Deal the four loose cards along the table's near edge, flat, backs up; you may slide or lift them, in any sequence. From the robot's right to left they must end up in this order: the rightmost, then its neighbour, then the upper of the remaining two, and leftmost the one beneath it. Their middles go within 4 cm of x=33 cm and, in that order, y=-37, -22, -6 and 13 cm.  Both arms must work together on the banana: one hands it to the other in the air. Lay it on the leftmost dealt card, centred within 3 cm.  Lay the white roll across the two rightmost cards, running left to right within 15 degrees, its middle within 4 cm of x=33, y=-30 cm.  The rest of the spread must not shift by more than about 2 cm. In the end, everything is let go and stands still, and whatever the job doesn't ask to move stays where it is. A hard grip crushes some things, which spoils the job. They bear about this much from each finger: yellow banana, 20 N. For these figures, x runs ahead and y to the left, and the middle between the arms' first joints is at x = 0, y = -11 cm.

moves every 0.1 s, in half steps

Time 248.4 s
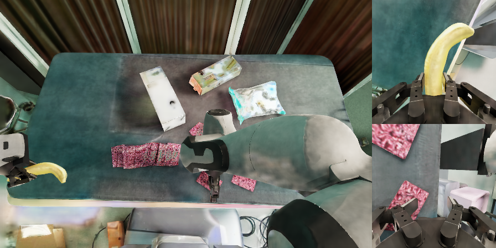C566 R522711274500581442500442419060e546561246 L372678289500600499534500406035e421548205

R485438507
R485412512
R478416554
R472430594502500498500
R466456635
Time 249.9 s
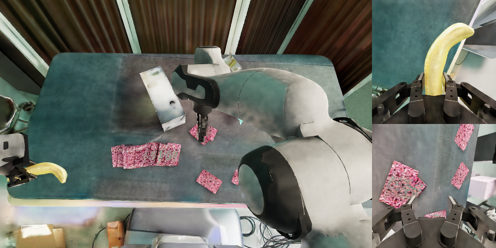C566 R513699327496584446500446416060e544579265 L372678289500600499534500406035e421548205

R497510528497494492500
R498506518497496492500
R501506512497496492500
R501506510497496492500
R503506510497494494500
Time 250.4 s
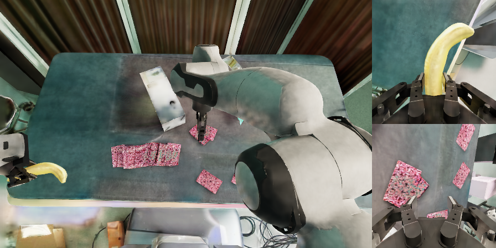C566 R513700328498583445500445417060e544581267 L372678289500600499534500406035e421548205

R499506512497496494500
R497506514
R497504512
R499500508
R502498502
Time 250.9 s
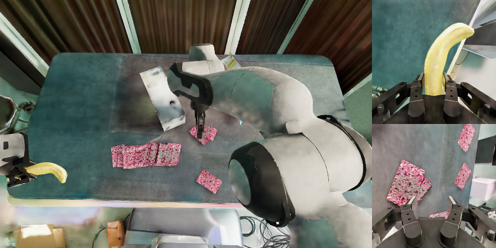C566 R512701330501583444500444417060e542584269 L372678289500600499534500406035e421548205

R504496498
R502496496
R500496496
R500496496
R500496496
R500496496
R500496496
R500496496
R503508492
R503520488
R506534485
R506546485
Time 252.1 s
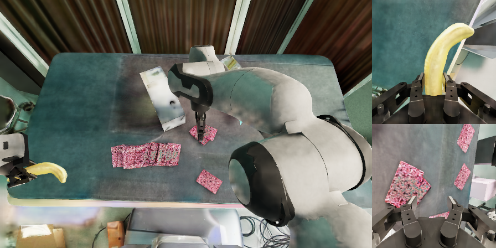C566 R513702329501582443499443418060e542585269 L372678289500600499534500406035e421548205

R505552490
R504554496
R504552502
R504546504
R508534503504498502500
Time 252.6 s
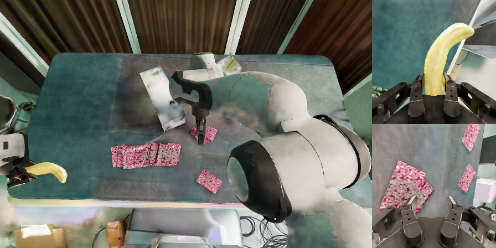C566 R513708327501582443499443418060e542586270 L372678289500600499534500406035e421548205

R514524499504494502500
R533520487504488502500
R551518475504484502500
R568516461504480504500
R577512452502478504500
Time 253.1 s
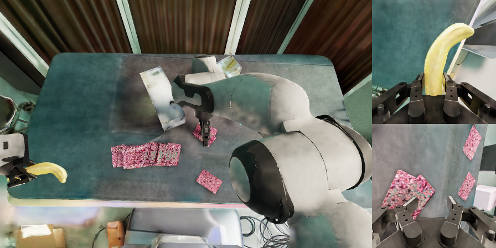C566 R519710325505582443505443418060e543585269 L372678289500600499534500406035e421548205

R582508446502476504500
R580504444504474504500
R576502444504478504500
R574502443504484504500
R574502443504490504500
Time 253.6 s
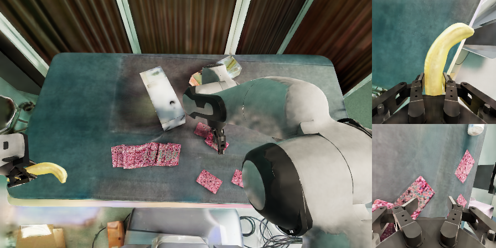C566 R533710316512581443514442420060e547579265 L372678289500600499534500406035e421548205

R574502445504494504500
R570504447504496504500
R566506449506496505500
R551510457506496505500
R540512466506496505500
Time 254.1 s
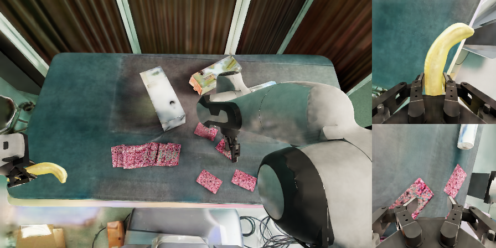C566 R544710308512581443515442420060e550573261 L372678289500600499534500406035e421548205

R525512476504496504500
R514512485504496504500
R509490493504496504500
R507468495504496504500
R500440502504498504500
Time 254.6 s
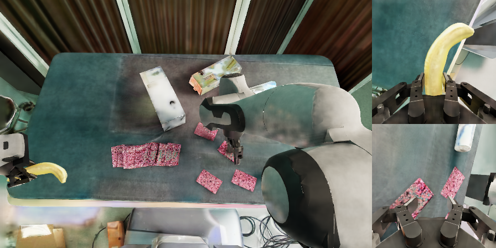C566 R546709307512581443515442420060e551572259 L372678289500600499534500406035e421548205

R491416509504500504500
R455424544504512504500
R419442578504526504500
R390470605504534504500
R379498620502536504500
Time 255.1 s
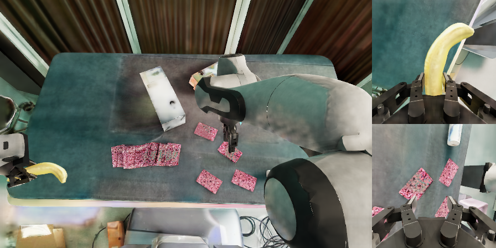C566 R537695317507584446507445417060e549570257 L372678289500600499534500406035e421548205

R385524615498526504500
R399544604496516504500
R423548580495510506500
R441542560495508506500
R462530538495506506500
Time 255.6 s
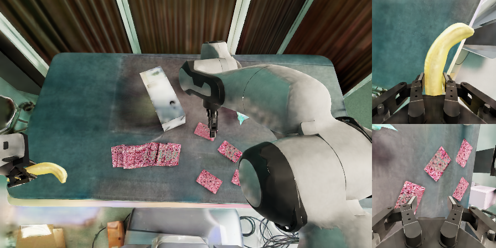C566 R524699331503584445501445416060e545581267 L372678289500600499534500406035e421548205

R475516524495506506500
R480508516497506506500
R481506512497506506500
R481506508497506506500
R481508506497506506500
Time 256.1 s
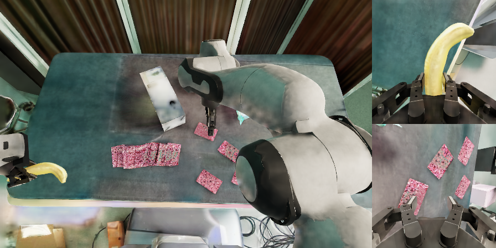C566 R522699333502583445501445417060e545584269 L372678289500600499534500406035e421548205

R485510507
R491508505
R496506504
hold
hold
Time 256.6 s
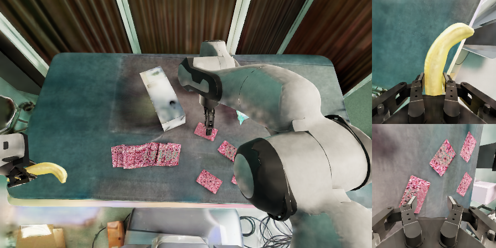C566 R521701334500583444500444417060e545586270 L372678289500600499534500406035e421548205

R500496500
R500496498
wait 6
R508510497
R516522498498500500500
R524536497496500500500
R530550497
R528556499
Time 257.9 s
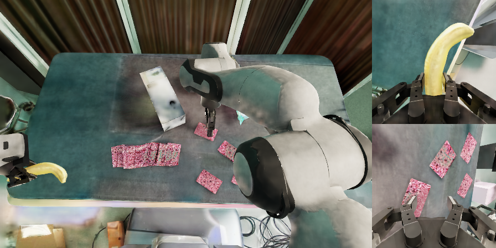C566 R522704333500582442499442418060e545587271 L372678289500600499534500406035e421548205

R522556502
R515550508
R511542511
R507528507502498502500
R502520500
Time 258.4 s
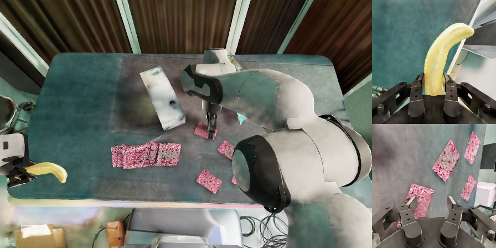C566 R524709332500581441498441419060e545589272 L372678289500600499534500406035e421548205

R492514479502506502500
R482512456502512502500
R473510431502518502500
R467506412504520500500
R468502402504522500500
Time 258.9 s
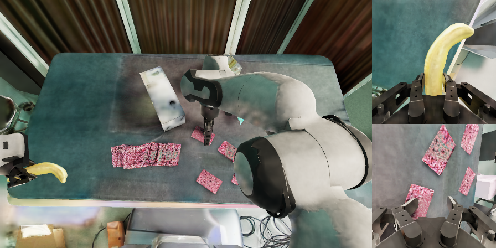C566 R519710325493580441491440420060e545586270 L372678289500600499534500406035e421548205

R468496400504522498500
R474496405504520498500
R477496411504520498500
R478498417506518499500
R478500419506518499500
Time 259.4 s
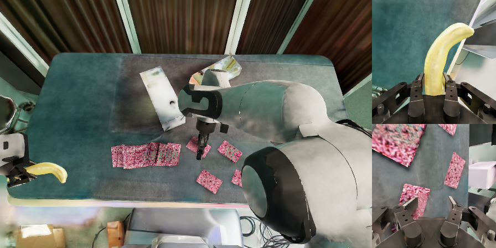C566 R512710310485580442481440423060e545577263 L372678289500600499534500406035e421548205

R478502419506516499500
R478502419504514498500
R478502419504508498500
R478502421506504499500
R474502425506500497500
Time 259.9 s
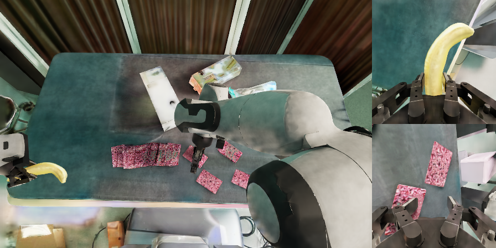C566 R506710298481579442475439424060e544571258 L372678289500600499534500406035e421548205

R471502427506500497500
R469502428506500497500
R467502430508500499500
R469504432508500499500
R469502432508500499500
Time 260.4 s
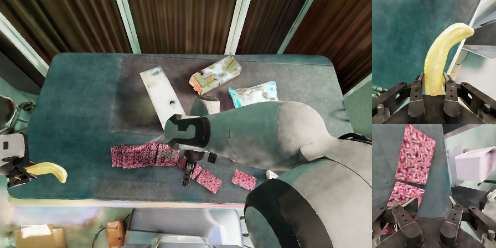C566 R499710286481580443475440424060e542567253 L372678289500600499534500406035e421548205

R466504436508500497500
R462504440508500497500
R457506445508498497500
R453506451510498497500
R448508458510498497500
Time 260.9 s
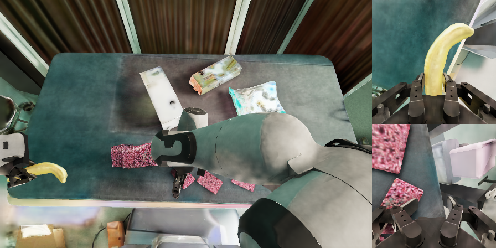C566 R489711276482581444475441423060e538565250 L372678289500600499534500406035e421548205

R443508466510500497500
R436508475510500499500
R430510481510500499500
R423512488510500499500
R416514495508500499500
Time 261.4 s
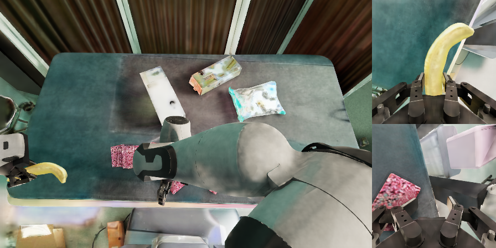C566 R477711271484583447474444421060e534565248 L372678289500600499534500406035e421548205

R407514504508500501500
R402518510
R400524514
R398528513
R398532513504500500500
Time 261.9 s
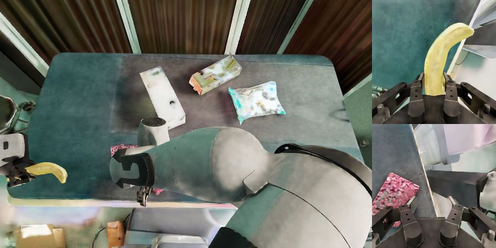C566 R460709271484584449473446420060e528568248 L372678289500600499534500406035e421548205

R396532513
R396532515508498499500
R398532515512498497500
R402532518514496497500
R403532520512496497500
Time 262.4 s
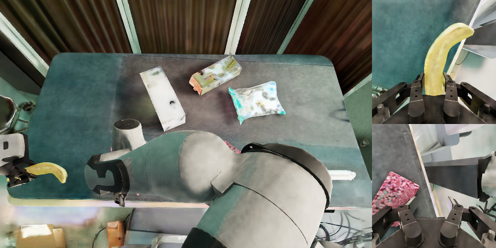C566 R442710271484586451472449419060e520573250 L372678289500600499534500406035e421548205

R409530523508496499500
R415530527504496498500
R437528528500496500500
R455524527496496500500
R475524524
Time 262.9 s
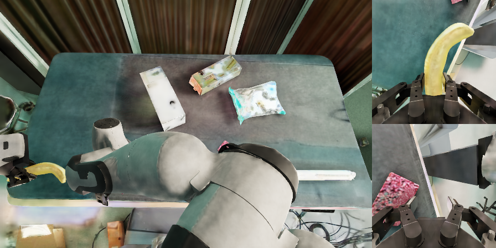C566 R428710272483585451472448419060e514578252 L372678289500600499534500406035e421548205

R490522521
R496500518
R501478514
R512452517504496498500
R526428519504494498500
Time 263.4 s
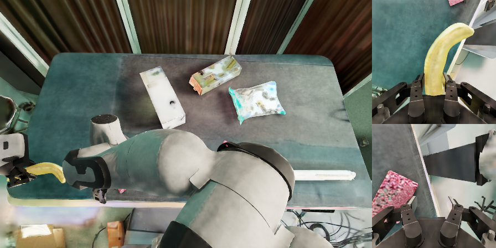C566 R427707273483584449473446420060e515579252 L372678289500600499534500406035e421548205

R577432530504490498500
R626446543502486498500
R672468552504482498500
R699488555504480498500
R706496550504478500500
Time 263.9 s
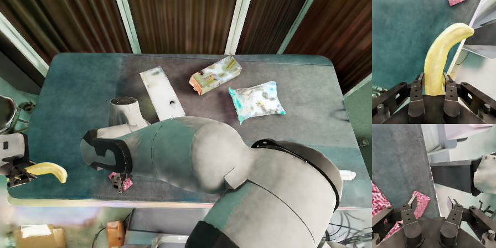C566 R447699282486584447477445419060e524571251 L372678289500600499534500406035e421548205

R702496545502478500500
R695492540502478500500
R691490540504476500500
R689490540504476500500
R687490540504476500500
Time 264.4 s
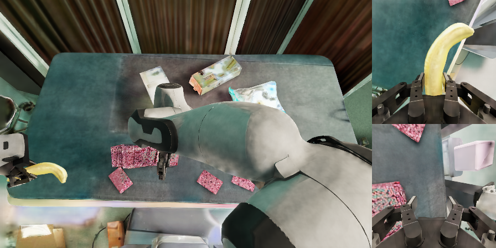C566 R482699292490583445485444418060e535567251 L372678289500600499534500406035e421548205

R687490540502476500500
R687490540502476500500
R685490541502476500500
R685492541502476500500
R677494539502478500500
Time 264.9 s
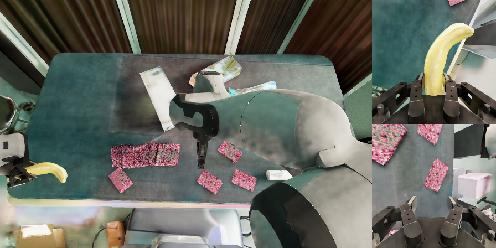C566 R515699301496583444493444417060e544565251 L372678289500600499534500406035e421548205

R671496540500480500500
R649502538500482500500
R629508538502486500500
R593514530502488500500
R566518523500490500500
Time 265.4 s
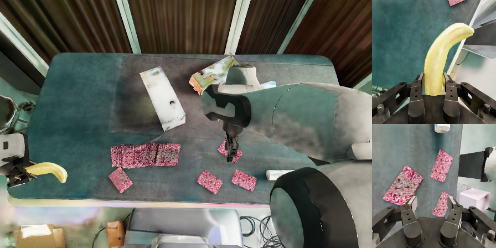C566 R539698307497583445496445417060e550566252 L372678289500600499534500406035e421548205

R539518516498490500500
R523516512498488500500
R517514510498488500500
R517512510500490500500
R515510508500490500500
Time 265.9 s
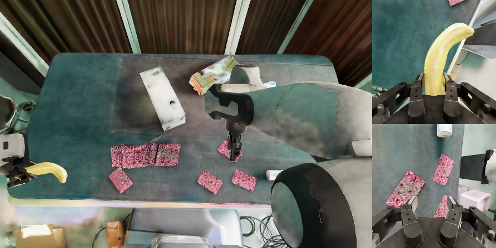C566 R541699308498583444497444417060e551566254 L372678289500600499534500406035e421548205

R515510508500490500500
R513510507500492500500
R509508507
R506506505
R504502502
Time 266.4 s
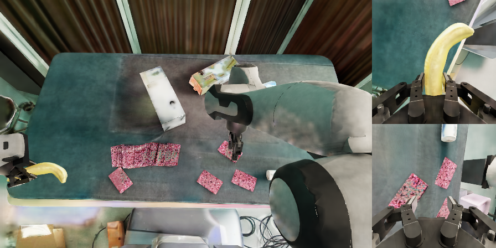C566 R543701309500583444500444417060e551567255 L372678289500600499534500406035e421548205

hold
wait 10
R508510499502500500500
R516524498506500499500
R522540498508500499500
R524554499510500499500
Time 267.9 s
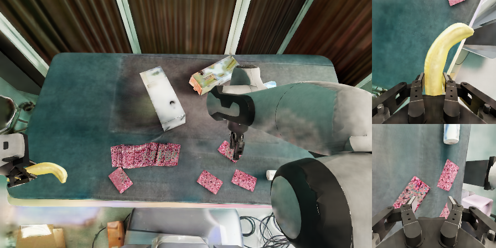C566 R545702309500584446500446416060e552568255 L372678289500600499534500406035e421548205

R521558496508500501500
R515560495
R508554497
R506548499
R498538502
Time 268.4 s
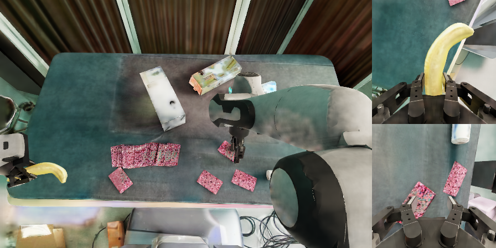C566 R547709309499585448500448415060e553570257 L372678289500600499534500406035e421548205

R490528503502496500500
R471526507
R451526509502492500500
R428526513502490498500
R416526513502490498500
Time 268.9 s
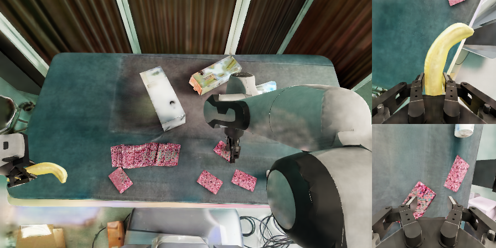C566 R541709309501585448504448415060e551570258 L372678289500600499534500406035e421548205

R410528513500492496500
R410528511500492496500
R415526507498494496500
R419526504498494496500
R426524498
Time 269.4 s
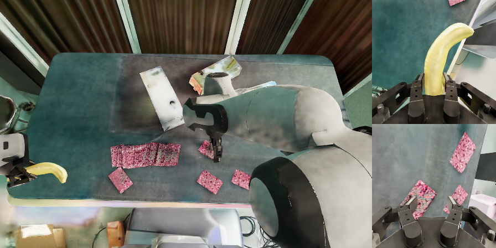C566 R526710310504586449510449415060e546572259 L372678289500600499534500406035e421548205

R430522495496498498500
R435518489494502497500
R435516483492504497500
R436514477492504497500
R437514469492506497500
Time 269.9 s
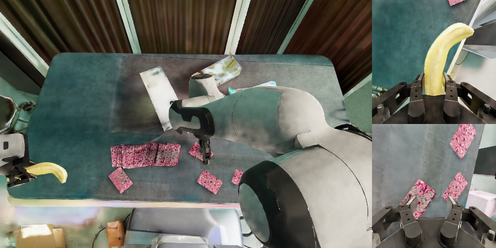C566 R516709307507585448512447416060e542572259 L372678289500600499534500406035e421548205

R440514460492506497500
R443514452490508499500
R450514444492508499500
R458514435492508499500
R463514430494508499500
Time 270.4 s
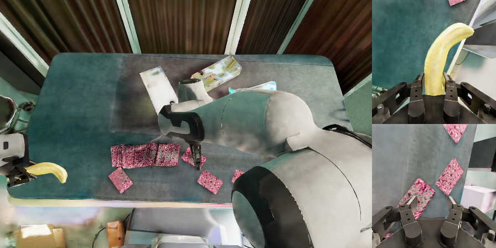C566 R508709301507583444511444418060e540572258 L372678289500600499534500406035e421548205

R466512424496508500500
R464512424502508498500
R464510426508506499500
R462508426514506499500
R462504426518508502500
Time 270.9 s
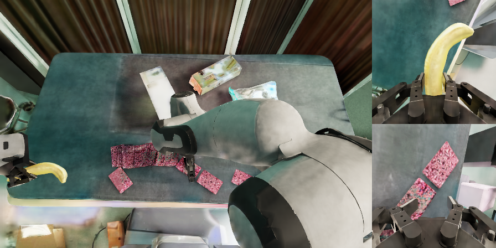C566 R502712290507583445512445418060e538570255 L372678289500600499534500406035e421548205

R461500428516508502500
R465498428512508501500
R465496432502508498500
R462496436496508498500
R452500439494508497500
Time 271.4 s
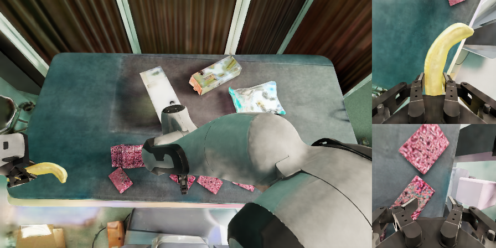C566 R495711280507585448512447416060e535566250 L372678289500600499534500406035e421548205

R442504440494508497500
R431510445498508498500
R423514452500508498500
R419518465502508500500
R417520481504508500500
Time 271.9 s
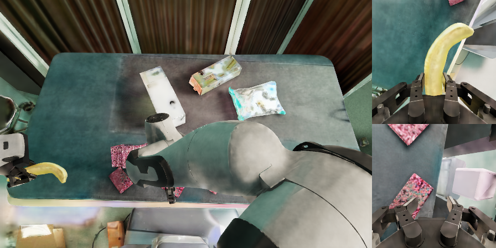C566 R484710272508585447512447416060e532566248 L372678289500600499534500406035e421548205

R430520493504508500500
R444520500502510500500
R460520502500510500500
R472522501500510502500
R478502500498510502500
